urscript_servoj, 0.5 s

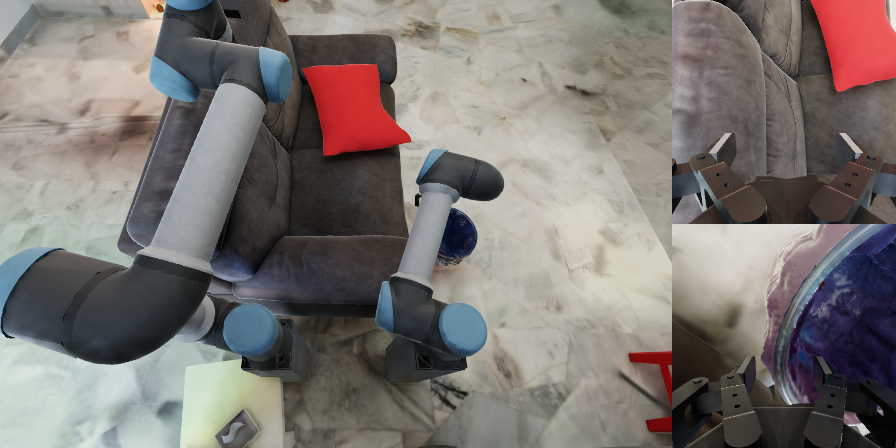R joints -201 -10 65 -122 -96 17, 642 -382 273, -39 4 -92, -56 -80 21, 50. L joints -195 -100 88 -105 -80 -10, 539 292 1107, 47 5 -88, -3 -100 -7, 84. Camera -155 47 1612, 48 0 -87, 0 -100 0
servoj([-3.5087, -0.1762, 1.1280, -2.1314, -1.6774, 0.3021]) # right
rq_move(104) # right
servoj([-3.4024, -1.7437, 1.5349, -1.8295, -1.3980, -0.1713]) # left
rq_move(2) # left

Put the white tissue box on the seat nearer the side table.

servoj([-3.5321, -0.2474, 1.1572, -2.1144, -1.6716, 0.2834]) # right
